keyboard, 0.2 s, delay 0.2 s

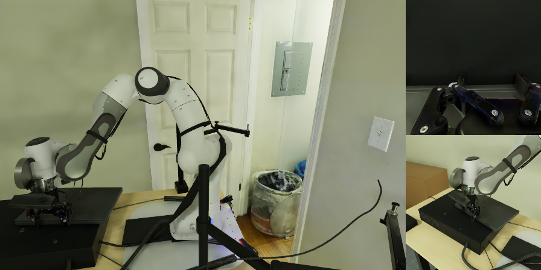R -571 640 726, -6 100 -5, -100 -6 -3, 83. Camera 643, 0 35 94, 100 0 0

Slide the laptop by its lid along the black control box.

> d1 f3 w28 i1 e1
